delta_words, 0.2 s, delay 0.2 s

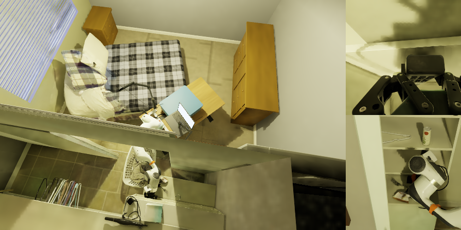R -241 1922 -199, -24 65 -72, 95 1 -31, 51. Camera 2770, 0 93 36, 100 0 0

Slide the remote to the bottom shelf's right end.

R left 72 away 11 ccw 4 close 40
